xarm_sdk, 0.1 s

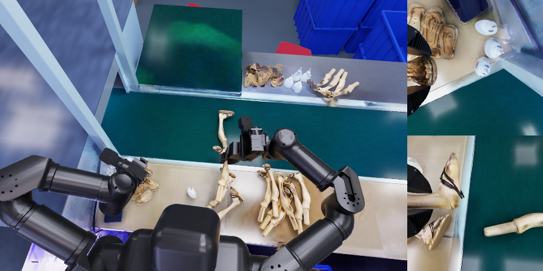R 422 -112 148, 3 38 -92, 6 -92 -38, 21. L 351 241 150, 38 13 -92, 85 -45 28, 43. Camera -5 -37 1158, 47 2 -88, 8 -100 2
right.set_servo_cartesian([422.5, -112.3, 147.8, -157.6, -3.0, 2.2])
right.set_gripper_position(191)
left.set_servo_cartesian([351.4, 240.7, 150.4, 162.9, -16.5, 66.8])
left.set_gripper_position(385)

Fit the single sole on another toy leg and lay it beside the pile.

right.set_servo_cartesian([432.2, -85.0, 160.9, -154.0, -4.0, 4.1])
right.set_gripper_position(0)
left.set_servo_cartesian([364.3, 261.9, 165.7, 161.2, -22.0, 66.3])
left.set_gripper_position(0)
